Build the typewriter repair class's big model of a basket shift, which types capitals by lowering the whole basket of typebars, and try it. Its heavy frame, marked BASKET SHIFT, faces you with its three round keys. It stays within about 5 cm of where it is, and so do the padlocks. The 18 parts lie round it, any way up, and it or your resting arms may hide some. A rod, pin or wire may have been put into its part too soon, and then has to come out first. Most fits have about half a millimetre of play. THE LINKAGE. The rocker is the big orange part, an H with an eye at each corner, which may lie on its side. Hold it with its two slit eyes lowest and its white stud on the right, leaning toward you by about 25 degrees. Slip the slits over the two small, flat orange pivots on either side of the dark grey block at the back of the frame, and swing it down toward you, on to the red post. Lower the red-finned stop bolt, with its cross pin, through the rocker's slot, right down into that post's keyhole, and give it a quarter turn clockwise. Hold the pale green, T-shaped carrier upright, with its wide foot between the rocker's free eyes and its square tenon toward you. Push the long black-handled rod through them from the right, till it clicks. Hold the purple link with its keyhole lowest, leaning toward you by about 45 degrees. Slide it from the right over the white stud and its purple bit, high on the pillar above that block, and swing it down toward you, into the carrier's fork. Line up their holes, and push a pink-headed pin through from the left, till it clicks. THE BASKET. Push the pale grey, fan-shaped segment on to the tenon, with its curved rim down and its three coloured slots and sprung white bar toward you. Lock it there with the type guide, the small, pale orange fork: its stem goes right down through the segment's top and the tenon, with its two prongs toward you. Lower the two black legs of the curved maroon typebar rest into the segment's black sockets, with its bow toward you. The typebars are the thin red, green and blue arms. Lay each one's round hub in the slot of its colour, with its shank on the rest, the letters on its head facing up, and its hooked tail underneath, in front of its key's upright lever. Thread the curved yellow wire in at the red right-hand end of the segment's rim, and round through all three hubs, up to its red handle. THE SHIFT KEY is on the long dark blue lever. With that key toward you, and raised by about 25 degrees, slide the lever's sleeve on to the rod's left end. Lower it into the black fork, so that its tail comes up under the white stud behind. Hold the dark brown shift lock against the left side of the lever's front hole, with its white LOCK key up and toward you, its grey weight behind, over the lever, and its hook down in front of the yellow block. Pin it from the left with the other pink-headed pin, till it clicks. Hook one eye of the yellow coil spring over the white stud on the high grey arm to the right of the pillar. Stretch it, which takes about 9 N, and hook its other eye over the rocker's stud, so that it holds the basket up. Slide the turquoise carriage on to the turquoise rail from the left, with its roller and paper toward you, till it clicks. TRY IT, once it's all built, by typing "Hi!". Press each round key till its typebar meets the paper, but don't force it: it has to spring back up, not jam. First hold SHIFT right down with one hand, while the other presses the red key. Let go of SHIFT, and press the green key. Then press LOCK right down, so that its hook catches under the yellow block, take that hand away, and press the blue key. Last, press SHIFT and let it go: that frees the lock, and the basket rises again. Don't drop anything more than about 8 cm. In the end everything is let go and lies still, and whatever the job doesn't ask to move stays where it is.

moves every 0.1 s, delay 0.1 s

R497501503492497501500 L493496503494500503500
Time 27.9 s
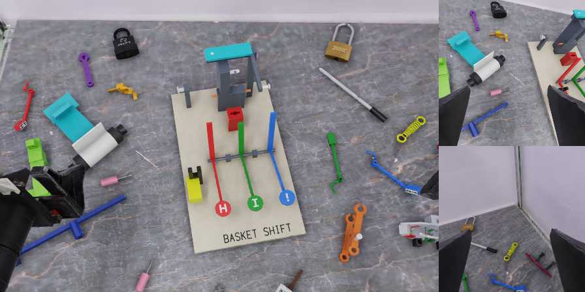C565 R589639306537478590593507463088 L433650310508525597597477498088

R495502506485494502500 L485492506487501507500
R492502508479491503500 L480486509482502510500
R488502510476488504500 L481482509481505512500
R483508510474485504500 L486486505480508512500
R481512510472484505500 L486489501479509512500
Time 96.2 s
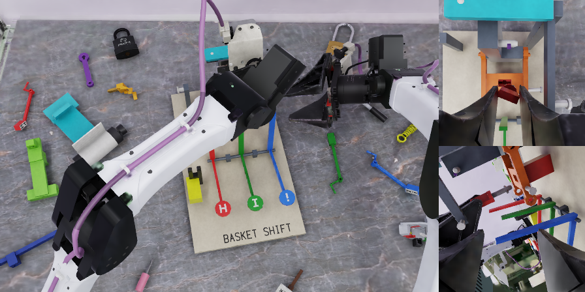C565 R529690360409536520529590468060 L505681362488564576598497518023

L492508506501497504490
L492507506501497504490
L492507505501497504490
L491508505501497504490
L492507505501497504490
L494506504501498503490
L496503502
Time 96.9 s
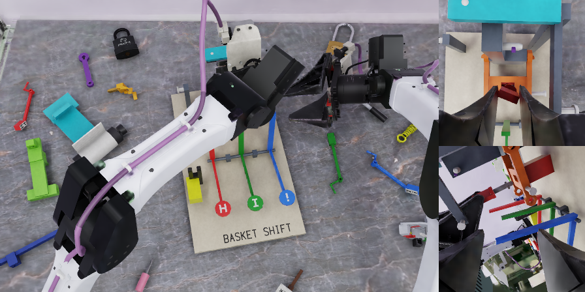C565 R529690360409536520529590468060 L503683364485564576598499521023

hold
L500498500
L501497499
L501497499
L501497499
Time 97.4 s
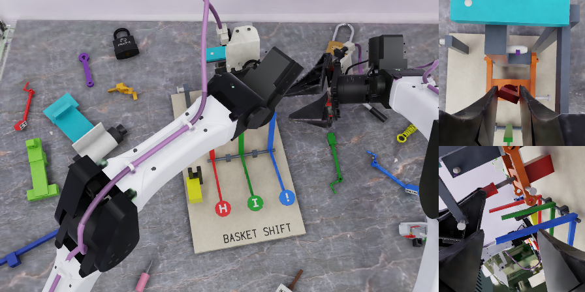C565 R529690360409536520529590467060 L503684364483563576598500521023

L501497499
L501498499
L501498499
L501498499
L501498499
L501498499
L501498499
L501498499
L500498500
L500498500
L500498500
L500499499
L500500499
L502500498
L503501497
L503501498
L501502499
L501503499
L501503499
L501503499
L502503500
L502503500
L502502500
L502501500
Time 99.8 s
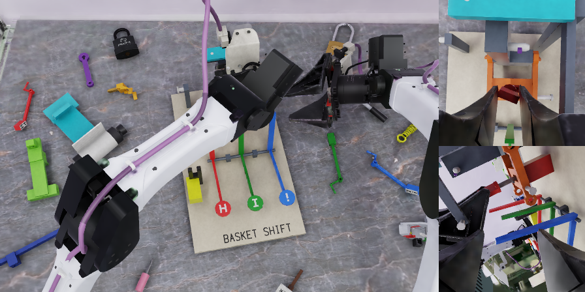C565 R529690360409536520529590467060 L502685364483563576598501521023

L502501500
L502501500
L502502500
L500503501
L499505502499500499490
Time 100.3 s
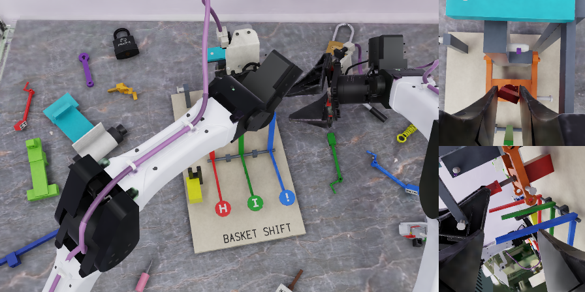C565 R529690360409536520529590467060 L503685364483563576598500521023

L498507501497500500490
L499508501496501500490
L501508500496501500490
L501507500496501499490
L501507500496501499490
L501507500497501500490
L501507500496501500490
L501507500497501500490
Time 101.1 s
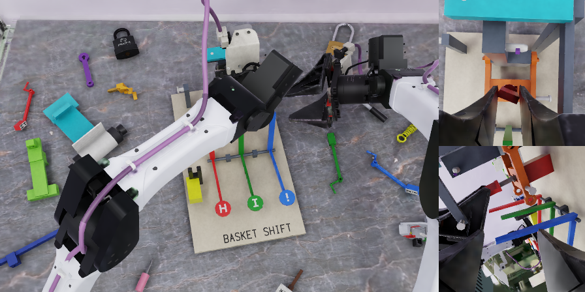C565 R529691360409536519529590467060 L503686364484564575598499521023

L500506501
L499506501
L500505500
L500504500
hold
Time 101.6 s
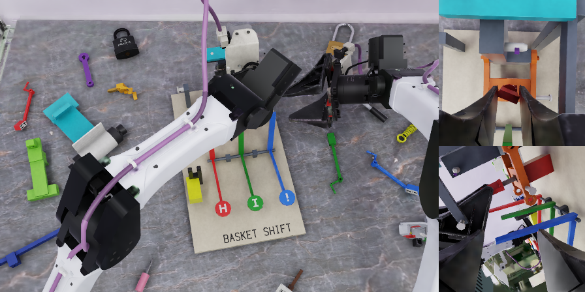C565 R529691360409536519529590467060 L503687364485565574598500520023

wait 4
L500501499
L500503500
L500504500
L500506500
L500507500
L500508500
L499509500
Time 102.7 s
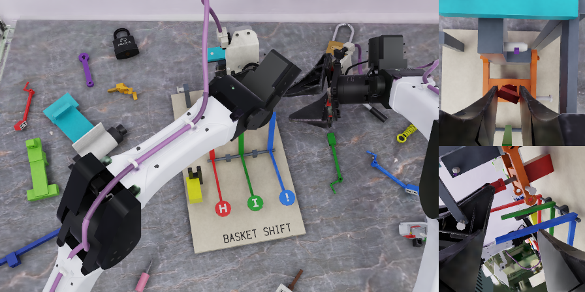C565 R529691360409536519529590467060 L503687364485565574598499520023

L499510499
L499512499
L499512500
L499512500
L499512500
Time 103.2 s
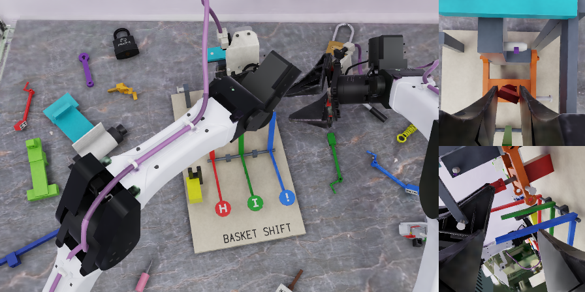C565 R529691360409536519529590467060 L503687364485565575598499520023

L499512500
L499512500
L499512500
L499512500
L499512500
L501512498500500500490
L502511497
L500520494498500502490
L499528491495501503490
L497533490493501504490
L497533490492501504490
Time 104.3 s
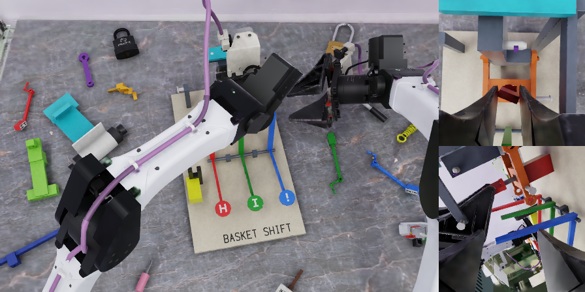C565 R529691360409536519529590467060 L503687364484563576598500520023

L497533490492502503490
L497533490492502503490
L500521494496501501490
L502510499499500499490
L502511498
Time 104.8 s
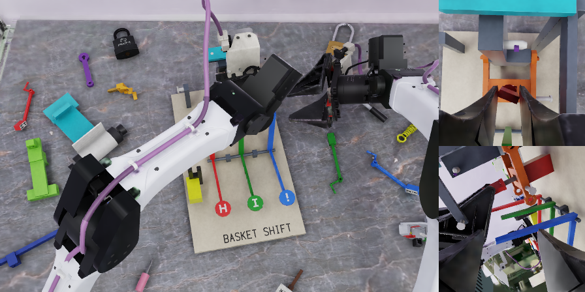C565 R529691360409536519529590467060 L503687364484563576598500520023

L502511498
L502511498
L502511498
L502511498
L502511498
L502511498
L502511498
L501497499501500500490
L500483500504499499490
L500485500503499500490
L499487501502499500490
L497489502501499500490
L495491503
L496492502499499500490
L499493501
L499495500
L499497500498500499490
L499497500
L499497500
L499497500
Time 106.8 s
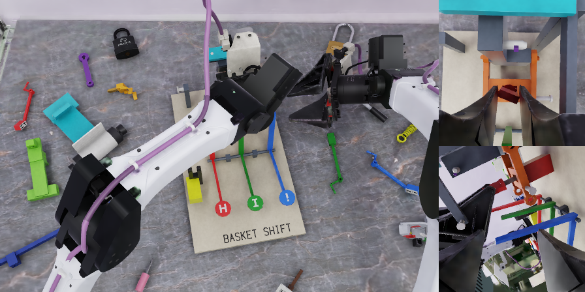C565 R529691360409536519529590467060 L503687364484563576598500520023

L499497500
L499496500
L499497500
L499497499
L499497499
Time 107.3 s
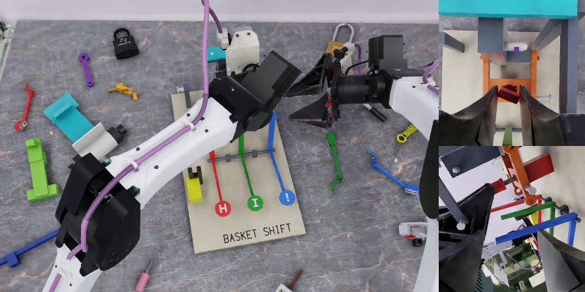C565 R529691360409536519529590467060 L503687364485565575598499520023

L499497499
L499497499
L499497499
L499498499
L500498499
L499498499
L499498499
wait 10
L501499499
L502500498
L502502498
L501503499
L500505500
L500507499
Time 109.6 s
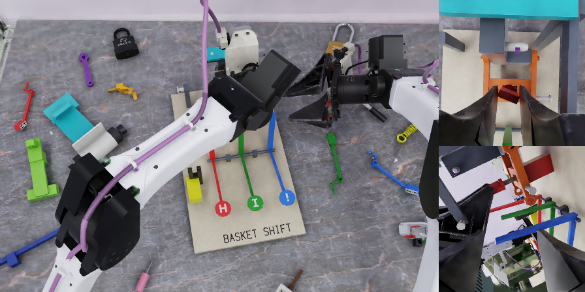C565 R529691360409536519529590467060 L503687364485565575598499521023

L499509499
L500510499
L500511499
L500512499
L500512499
L500512499
L500512499
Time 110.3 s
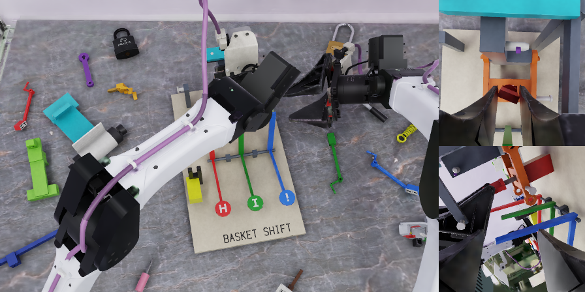C565 R529691360409536519529590467060 L503687364485564575598498521023

L500512499
L500512499
L500512500
L500511500
L501511499
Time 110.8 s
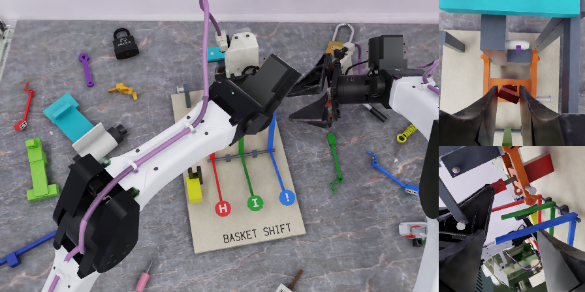C565 R529690360409536519529590467060 L503687364484563576598498521023

L501511499
L501511499
L501511499499501501490
L500520496496502503490
L498527493493502504490
L497533491491503505490
L497533491491503505490
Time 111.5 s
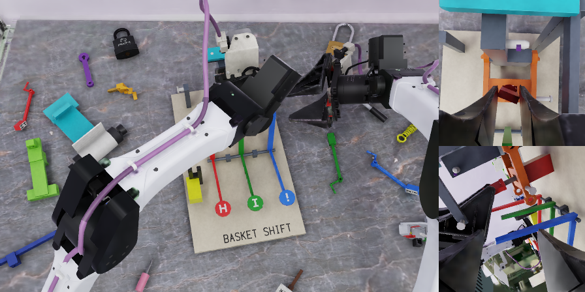C565 R529690360409536519529590467060 L503687364484562577598498521023

L498533491491503505490
L498533491491503505490
L500521495494502503490
L503510499498502501490
L502510499498502501490
L502511499497502501490
L502511500497502501490
L502511499497502501490
L503511499497502501490
L503511499497502501490
L502510499497502501490
L502510499497502501490
L503510499498502501490
L502509499
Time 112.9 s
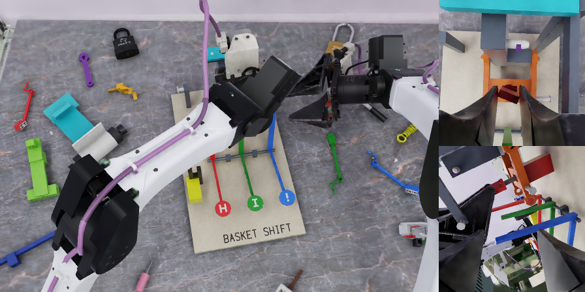C565 R529690360409536519529590467060 L503687364485562577598498521023

L501493502502500500490
L499476506506498499490
L500479505504498499490
L500482504503499499490
L500485503502499499490
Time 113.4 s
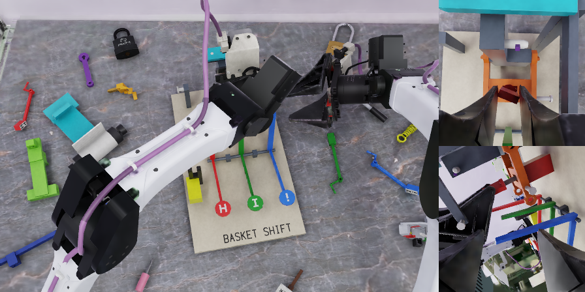C565 R529690360409536519529590467060 L503687364484562577598499520023

L501487501501500499490
L501489500
L502491499499500499490
L501493499
L501496499498500500490
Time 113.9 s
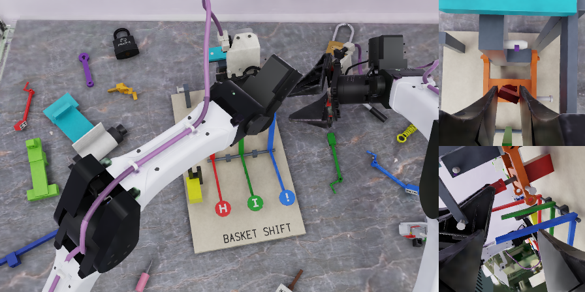C565 R529690360409536519529590467060 L503687364484563576598500520023

L501496498
L501495498
L500495498
L500495499
L500495499
L500495499
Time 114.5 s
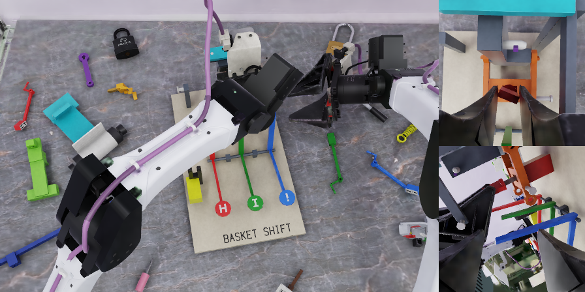C565 R529690360409536519529590467060 L503687364484563576598501520023

L501495499
L500495500
L500495500
L500495500
L500495500
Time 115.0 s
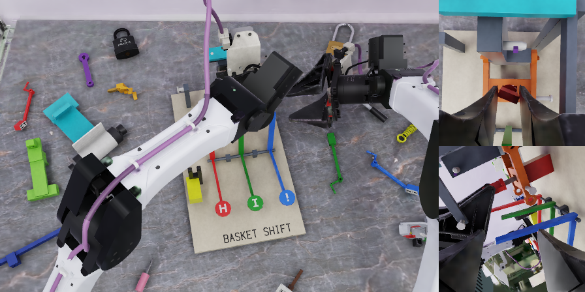C565 R529690360409536519529590467060 L503687364484564575598500520023

L499495500
L500495500
L500496500
L500496500
L500496500
L500496500
L500496500
L500496500
L499496500
L500496500
L500496500
L500496500
L500496500
L500496500
L500498500
L500500500
hold
L500501500
L499502500
L499504499
L498506499
L498508499
L498509499
L498510499
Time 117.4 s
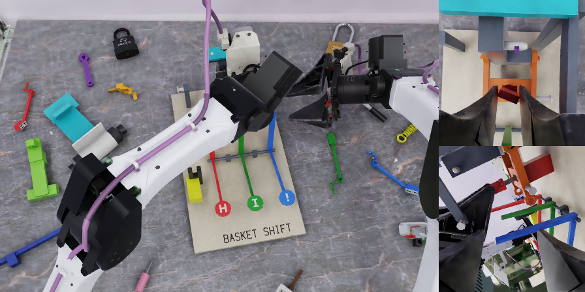C565 R529690360409536519529590467060 L503687364484564575598500521023

L498512499
L498514499
L498514499
L499513499
L498513499
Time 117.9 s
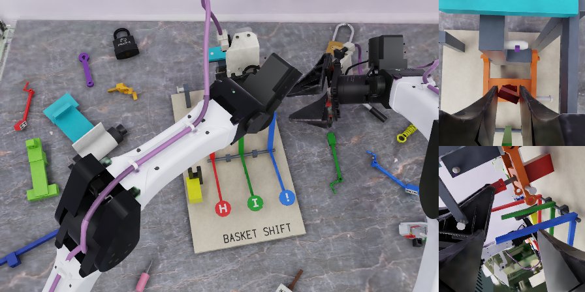C565 R529690360409536519529590467060 L503687364484563576598499521023

L498513499
L499513499
L499513500
L499513500
L499513500
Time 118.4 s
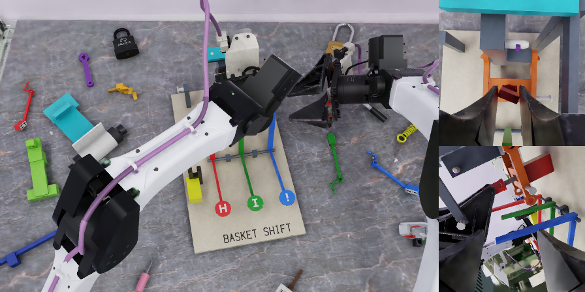C565 R529690360409536519529590467060 L503687364484563576598499521023

L497513501
L496514502
L494522499494501503490
L494529495492501504490
L495534492490502505490
L495534492491502505490
L495533492491502505490
L497521497495501503490
L500510501498500501490
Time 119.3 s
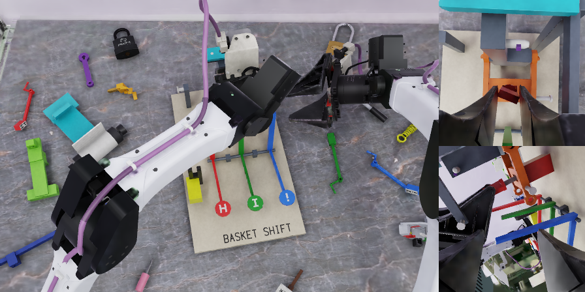C565 R529690360409536519529590467060 L503687364485562577598498521023

L499511501
L499511501497501501490
L499512501497501501490
L499512501497501501490
L499512501497501501490
L499512501497501501490
L499511500497501501490
L499511501
L501496501501500500490
L503481501504500499490
L502483502503500500490
L500486502501500500490
L500488502
L500490501500500500490
L500492501499500500490
L500493500498500501490
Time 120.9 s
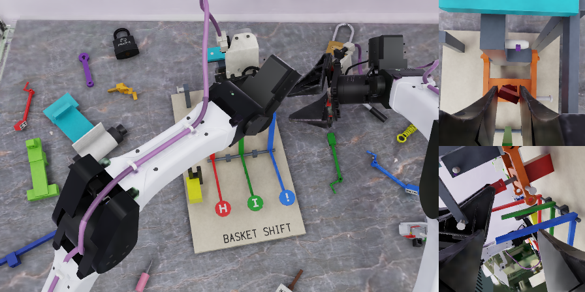C565 R529690360409536519529590467060 L503687364485563576598499521023

L500494500
L499497499
L499497499
L499496500
L499497499
L499496499
L499496499
L499497499
L499496499
L500496500
L500496500
L500496500
L500496500
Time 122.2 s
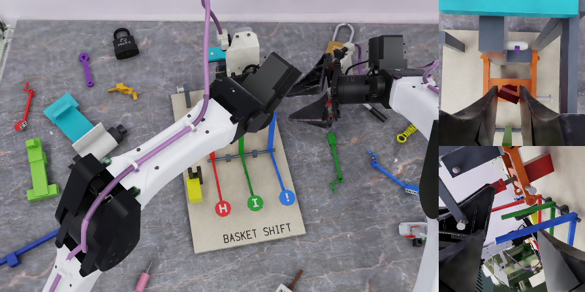C565 R529690360409536519529590467060 L503687364484564575598499521023

L500496500
L500496500
L500496500
L500496500
L500496500
L500496500
L500496500
L500497500
L499497500
L499497500
L499497500
L500497500
L499497500
L499497500
L499498501
L499499500
L499500500
L499502500
L499503500
L499505500
L499506499
L499508499
L499509499
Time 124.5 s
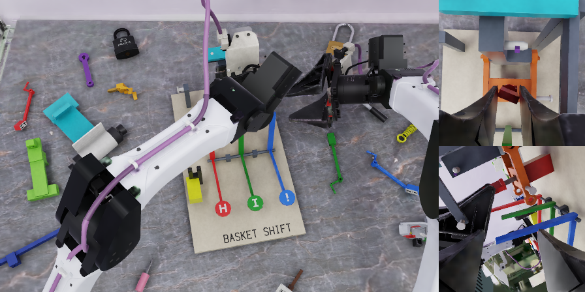C565 R529690360409536519529590467060 L503687364484564575598499521023

L498511499
L500512498500501501490
L501514497
L501514497
L500514499
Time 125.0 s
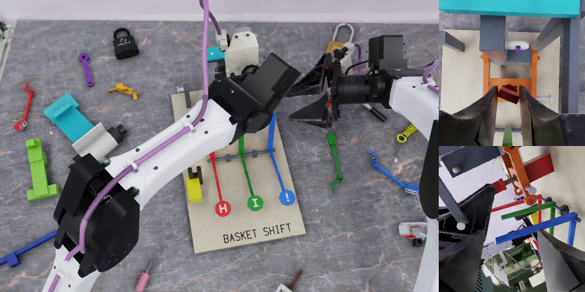C565 R529690360409536519529590467060 L503687364485564576598499521023

L499514499
L499514499
L499514499
L499514499
L499513499
L500513499
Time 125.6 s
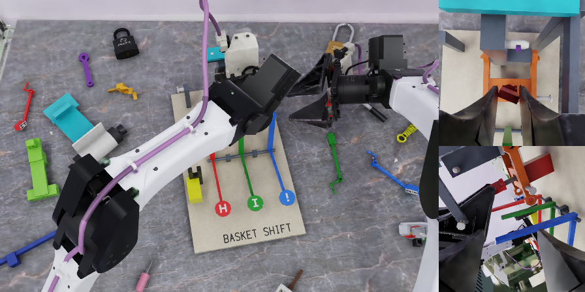C565 R529690360409536519529590467060 L503687364485563576598498521023

L500513499
L500514499498501502490
L500514499497501502490
L497523496494502503490
L495530494492502505490
L494535492491502506490
L495534491491502505490
L496533492491502505490
L498522497495501503490
L501510501498501500490
L501510501
L500511500
L500512500
L500512500
L500512500
L500512500
L500512500
L500511500
L500497501501500501490
L500483502504499500490
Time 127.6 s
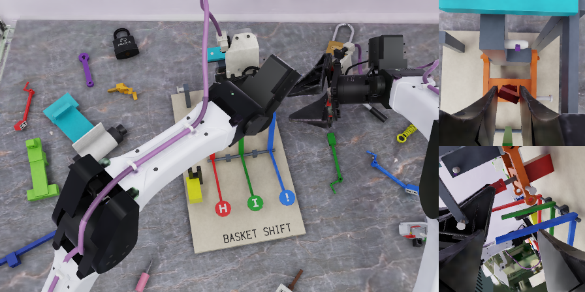C565 R529690360409536519529590467060 L503687364485563576598499520023

L501485501503499500490
L501487501502500500490
L501489500501500500490
L502491500500500500490
L501491500
L500492501499500500490
L500494500
L501497500498500500490
L501496500
L500496500
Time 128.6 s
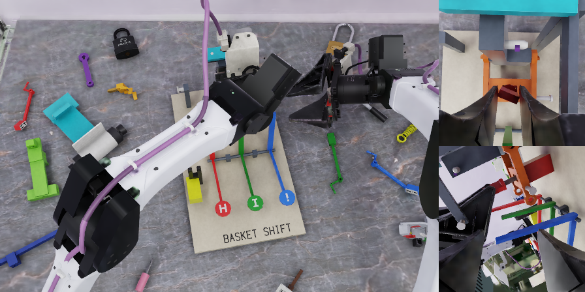C565 R529690360409536519529590467060 L503687364485563576598499520023

L500496500
L500496500
L501496499
L500496499
L500496499
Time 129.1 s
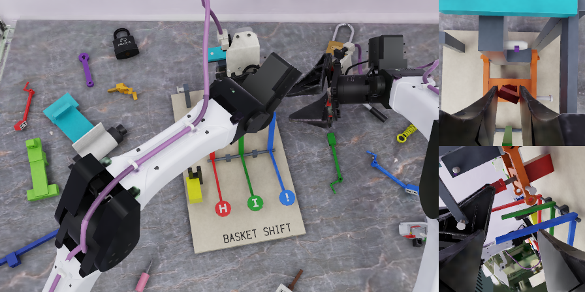C565 R529690360409536519529590467060 L503687364485564575598500520023

L500496499
L500496499
L500497499
L500496499
L500496499
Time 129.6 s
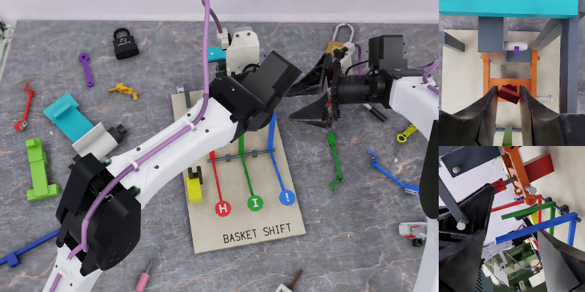C565 R529690360409536519529590467060 L503687364485565575598500520023

L500497499
L500497499
L500497500
L500497500
L499497500
L499497500
L499498500
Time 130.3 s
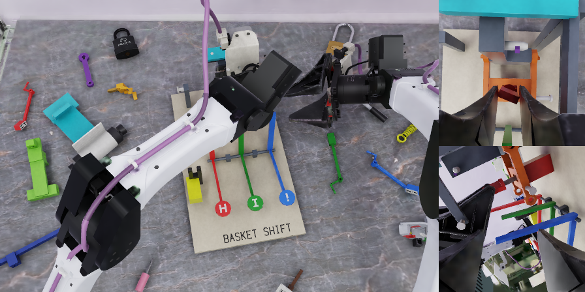C565 R529690360409536519529590467060 L503687364485565575598499521023

L500498500
L499498500
L499498500
L499498501
L499498500
L499498500
L499497500501500500514
L499496500501500500509
L500496501501507500508
L506493506504514497500
L507493505504521497500
L508491506504524496500
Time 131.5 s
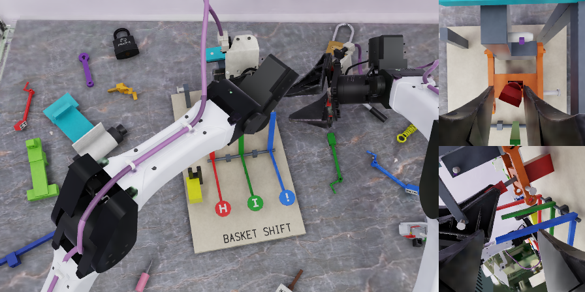C565 R529690360409536519529590467060 L502689361489567574599504512032

L508490510504526496500
L511488514505526495500
L511487515506519494500
L513486515507512493500
L517481514509507491500
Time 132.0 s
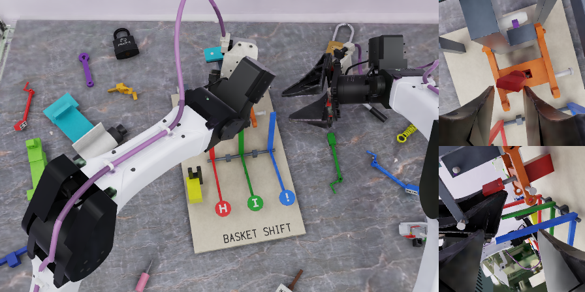C565 R529690360409536519529590467060 L499692360503571570599508487031

L518479513509505490500
L517479513509503489500
L516479513509502489500
L514480513509501490500
L512481513508500491500
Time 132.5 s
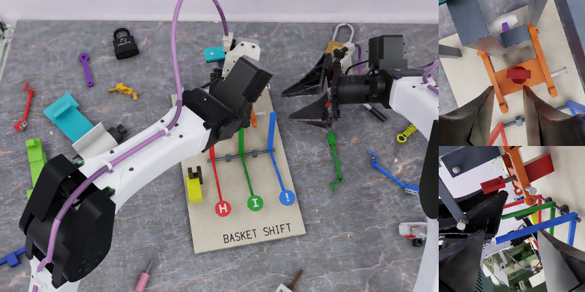C565 R529690360409536519529590467060 L501690361508570571598505483031

L510485511507500493500
L507491509505500495500
L504495507503499497500
L502498504
L500500502
